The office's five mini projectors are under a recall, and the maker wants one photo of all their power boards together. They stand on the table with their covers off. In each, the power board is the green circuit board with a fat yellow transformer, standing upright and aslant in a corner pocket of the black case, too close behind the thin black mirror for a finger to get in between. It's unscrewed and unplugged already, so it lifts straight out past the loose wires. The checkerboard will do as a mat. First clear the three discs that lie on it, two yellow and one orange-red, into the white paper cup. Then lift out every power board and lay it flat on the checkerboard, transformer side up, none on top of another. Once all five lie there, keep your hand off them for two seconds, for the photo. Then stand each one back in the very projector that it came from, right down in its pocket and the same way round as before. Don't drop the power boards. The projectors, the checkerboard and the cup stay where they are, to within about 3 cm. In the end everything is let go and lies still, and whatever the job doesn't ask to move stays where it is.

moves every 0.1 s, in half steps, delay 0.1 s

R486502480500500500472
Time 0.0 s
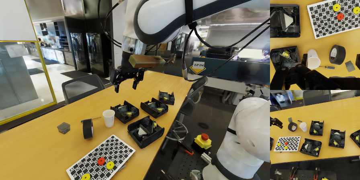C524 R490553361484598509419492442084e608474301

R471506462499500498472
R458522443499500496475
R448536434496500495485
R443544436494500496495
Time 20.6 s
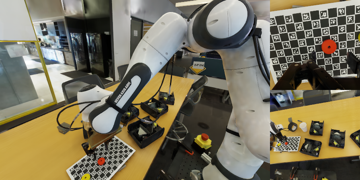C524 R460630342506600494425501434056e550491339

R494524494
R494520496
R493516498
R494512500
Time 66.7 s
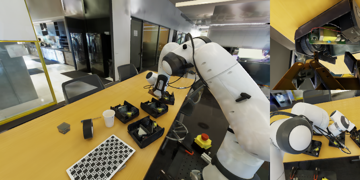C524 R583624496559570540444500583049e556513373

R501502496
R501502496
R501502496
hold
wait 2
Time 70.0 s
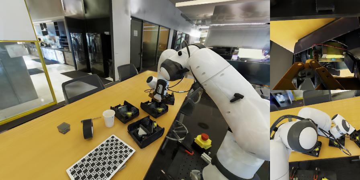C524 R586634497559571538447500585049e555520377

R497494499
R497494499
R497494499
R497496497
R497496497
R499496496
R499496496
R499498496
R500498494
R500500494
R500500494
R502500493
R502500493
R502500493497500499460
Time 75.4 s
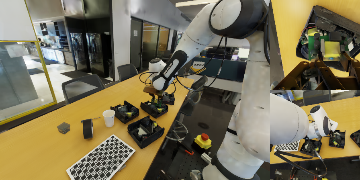C524 R547610446518594528412503547035e579479344

R446494433484478514490
R457494447487484511490
R458494443486484509490
R457494439484482508490
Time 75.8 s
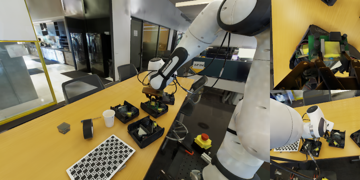C524 R540610436509597522407501537035e581478341

R451494429481480507490
R460494444485484505490
R458494443485484505490
R456496437482482504490
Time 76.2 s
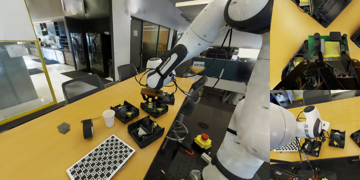C524 R533611427504599514404501526035e582477338

R448496427479480506490
R455496442482486504490
R453496441482484504490
R450496437482484502490
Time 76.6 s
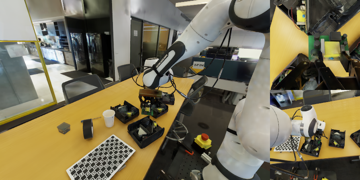C524 R526611417501600505401500516035e582476336

R442498429480480503490
R452496445484486502490
R449496446484484502490
R446496445481484501490
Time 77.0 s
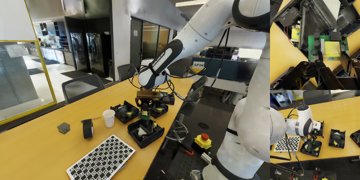C524 R519612406500600496400500505035e581476335

R437496438478480499490
R445498454483486500490
R442502453482486498490
R442508451480484497490
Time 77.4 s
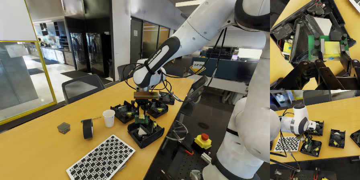C524 R513611396500599487400500495035e579476334

R435512443478480497490
R442512457484486497490
R439514456483484495490
R437514450481484494490
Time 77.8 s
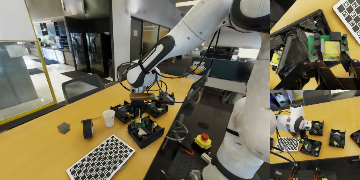C524 R506612386503598479401499484035e576477335

R430514442478482493490
R439514456483486494490
R437516455483486494490
R435518451480484492490
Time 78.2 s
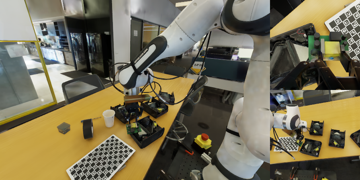C524 R499613376508595471404500473035e571479336

R430518442478480491490
R439516456482486492490
R436520453482486492490
R435522449481484490490
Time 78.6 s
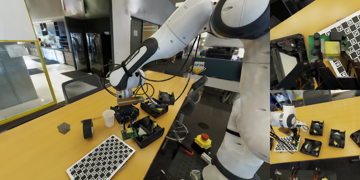C524 R493614367514592463407499463035e565482338

R429522441479482489490
R439520454483486489490
R435524451483486489490
R434526447483484487490
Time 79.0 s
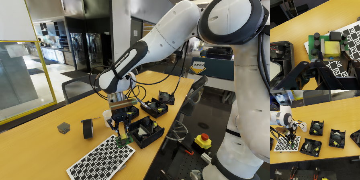C524 R486616358522588458411499454035e557487339

R429526441480482486490
R439524454485486488490
R436530453484486487490
R437532449484484485490
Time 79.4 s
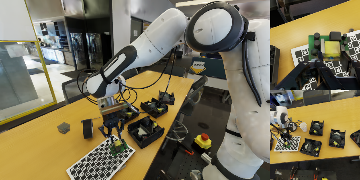C524 R479617348530583453417499445035e550493341

R432534442483480483490
R439532456488484485490
R439540456488484485490
R441544454489482483490
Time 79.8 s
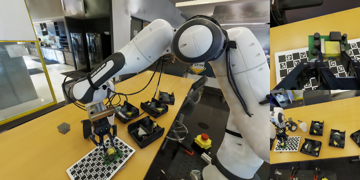C524 R472620338539577450423498437035e541501342

R437550449489478481490
R446546464492482484490
R449560470495484485490
R456568478497488486490
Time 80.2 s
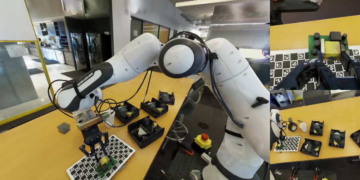C524 R466624329549571449430497429035e532512342

R462568482499490485490
R464566483500490487490
R470558488502492489490
R477552496503496490490
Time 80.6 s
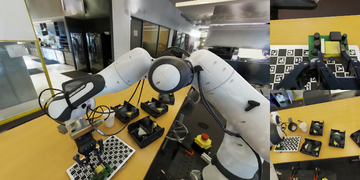C524 R462631324554567449434496425035e526524341

R484546504505498492490
R488542509506500494490
R493538511506502494490
R495536508506502494490
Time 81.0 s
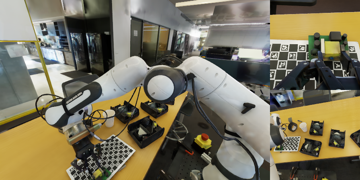C524 R460635323556565449435496424035e523530341

R496536508506500494490
R496536508506500494490
R496532508507500495490
R498528507507500495490
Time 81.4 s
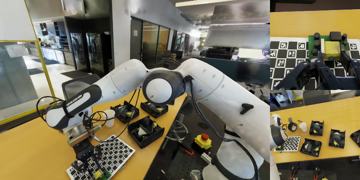C524 R460638323556565449435496424035e523533341

R498522507507500495490
R496520508507500495490
R496520508507500495490
R496520508507500495490
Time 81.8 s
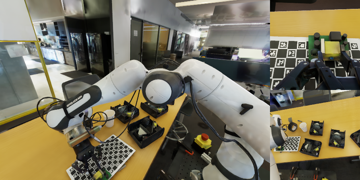C524 R460639324556565449435497424035e522534341

R498518505507502495490
R498512501505502496490
R498506501505502496490
hold
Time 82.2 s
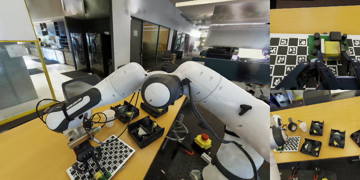C524 R460641324557565450436499424035e522536341

hold
hold
hold
hold
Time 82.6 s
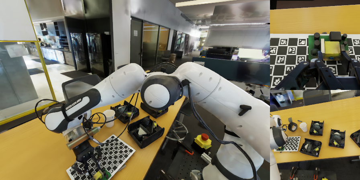C524 R459641324558565451435500424035e521536341

R501502502500500500515
R501502502500500500515
R501502502500500500515
R501502502500500500508
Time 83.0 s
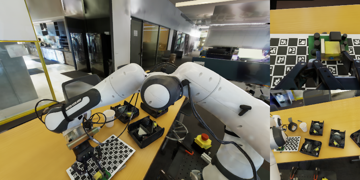C524 R459641324558565451435500424045e521536341

hold
hold
hold
hold
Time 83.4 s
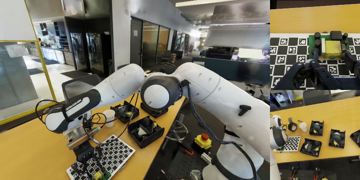C524 R459641324558565451435500424049e521537341

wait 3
R495492504
R488484509
R476458515505494509500
R467434521512488515500
R468428512519480523500
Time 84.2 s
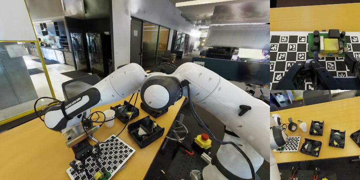C524 R457639326556567452435500424049e522536340

R474428503522472530500
R480442492524468536500
R491454486524466538500
R501464485523466539500
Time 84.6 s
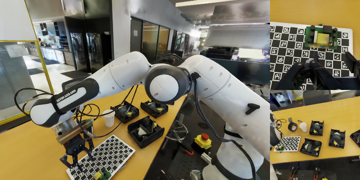C524 R449629326550580467444500417049e523526336

R507468485521466539500
R512470485520466542500
R513470483518466543500
R514470480516466543500
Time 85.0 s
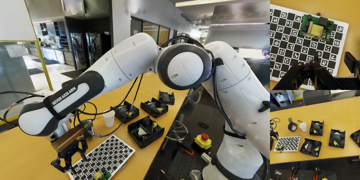C524 R444625323537592483458500409049e528512329

R515472476514466544500
R515474471514466544500
R516476469511466543500
R515478465509464543500
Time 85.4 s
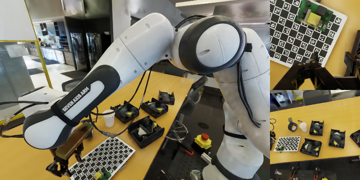C524 R440622319517598495471500404049e536501325

R514480463508464544500
R513482461506464545500
R513482461506464545500
R513484459504464545500
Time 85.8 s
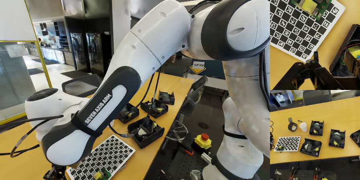C524 R437620314494600501487500401049e542494322

R512484457502464546500
R512486457499464545500
R511488455499466545500
R509492454497466546500
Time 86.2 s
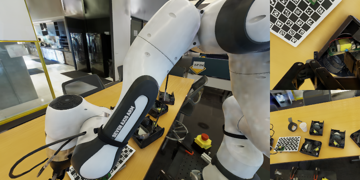C524 R434619308471596499502500400049e546491321

R507494455495466544500
R507504461496470536500
R505514466497476527500
R502520471499482520500
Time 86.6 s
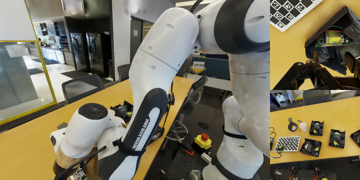C524 R433618302453588491516499401049e545491321

R501522474497486516500
R502518476498488513500
R501516480498488513500
R503510486500490511500
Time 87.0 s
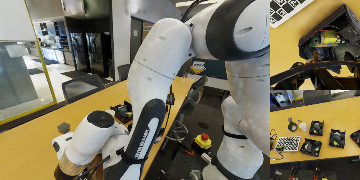C524 R432621299447584488521499402049e542494320

R503512490501492508500
R502514493500494506500
R502512493499494504500
R502508493499494504500
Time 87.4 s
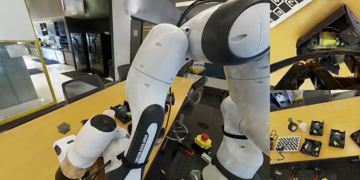C524 R431623298446583487523499403049e540495319

R500504494499496504500
R499500496500496506500
R501500496500496506500
R501500496499496504500
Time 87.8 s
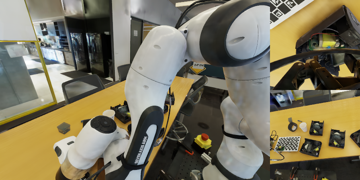C524 R431624298446583487523499403049e540496319

R502500495
R502500495
R503500497
R504500499
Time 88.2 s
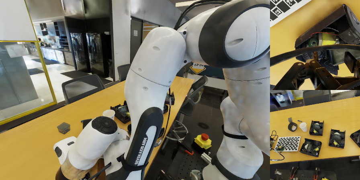C524 R431624297445582486524500403049e539496319

R504500499
R504498501
R504498501
R504498501
R504498501
R504498501
hold
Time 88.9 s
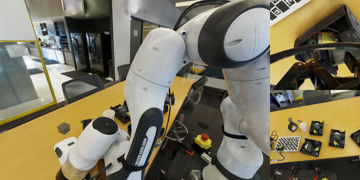C524 R431624297445582486525500403049e539497319

hold
hold
hold
hold
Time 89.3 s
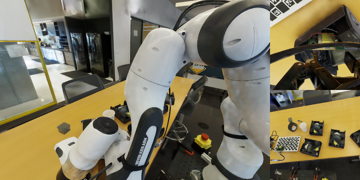C524 R431624297445582485525499403049e539497319

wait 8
R494508502
R490516502
R486526503503498501500
R482534502
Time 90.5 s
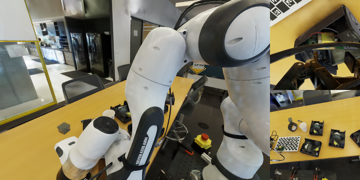C524 R432624297445582485525500403049e539496319

R480536503
R475536501
R472534500
R470532498
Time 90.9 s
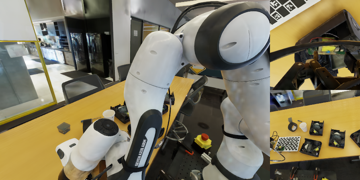C524 R432627297445583485526500403049e538498320

R471532498
R473532497
R475528496
R477524496
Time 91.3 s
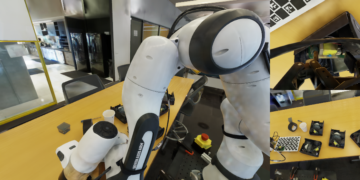C524 R431630297445583485526500403049e536500319

R478522497
R478518497
R478516497
R478514497
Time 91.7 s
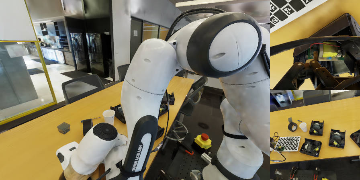C524 R431631297445582485526500403049e535501319

R480514497
R482514498
R489512498
R494510500
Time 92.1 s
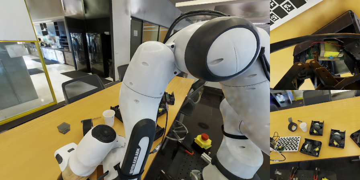C524 R429632297444582486526501403049e534502318

R498504501
hold
R504498499
R504496499
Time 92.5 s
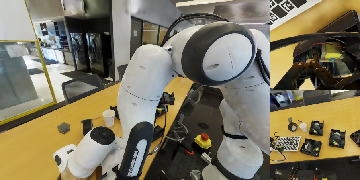C524 R428633297444582486526501403049e533504318

R504496499
R504496499
R504496499
R504496499
R504496499
R504496499
R504496499
R504496501
R504496501
R504498501
R504498501
R504498501
R504500501
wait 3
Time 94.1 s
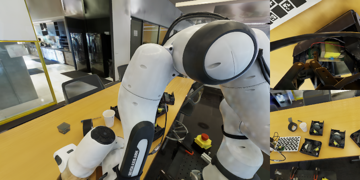C524 R428633297444582486526501403049e533503317

hold
R501502502499500498460
R501502502499500498460
R501502502499500498460
R500500500499500498465
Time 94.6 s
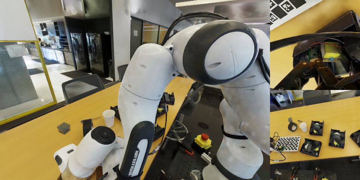C524 R429633297444582486526501403035e533503318

R500500500499500498466
R500500500500500500466
R500500500500500500466
hold
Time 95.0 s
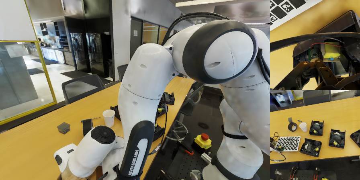C524 R429633297444582486525500403034e534503318

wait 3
R503494501
R504486501
R509468501
R511452502
R510430503
R510416503
R512396510499498498490
